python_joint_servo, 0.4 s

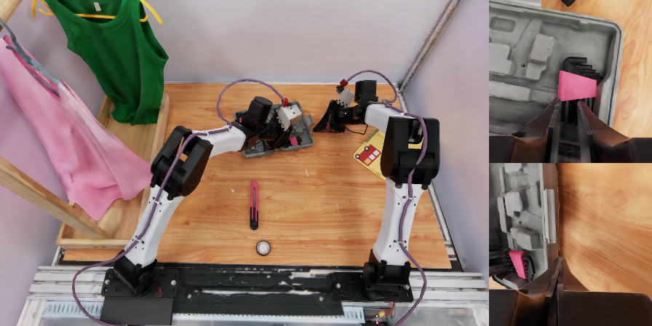R joints -2 131 93 -18 -39 11, 511 -214 31, 46 61 -64, 15 -77 -63, 0. L joints -36 140 100 7 28 17, 465 -110 29, 34 -80 -49, -92 -39 1, 16. Camera -118 11 854, 51 3 -86, 2 -100 -2
right.servo_j([-0.041, 2.295, 1.627, -0.310, -0.685, 0.190])
right.gripper.move(0.000)
left.servo_j([-0.625, 2.445, 1.738, 0.127, 0.481, 0.292])
left.gripper.move(0.016)

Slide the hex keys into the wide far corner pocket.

left.servo_j([-0.642, 2.487, 1.833, 0.055, 0.457, 0.278])
left.gripper.move(0.011)
